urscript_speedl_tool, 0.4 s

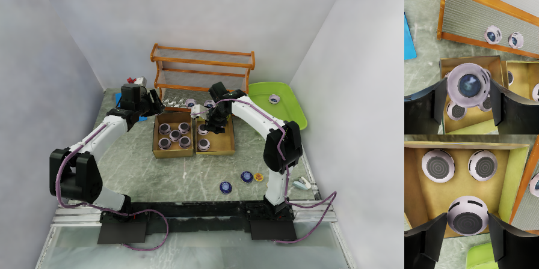R 81 727 503, -35 92 17, -2 -18 98, 64. L -197 662 556, 23 53 81, 93 -37 -2, 64. Camera 854, 2 85 53, 100 -2 0

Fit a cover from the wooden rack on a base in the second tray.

speedl(in_tool([-0.030, -0.011, 0.077, 0.14, -0.09, 0.04]), a=5) # right
rq_move(109) # right
speedl(in_tool([-0.001, 0.000, -0.001, 0.00, 0.00, 0.00]), a=5) # left
rq_move(110) # left
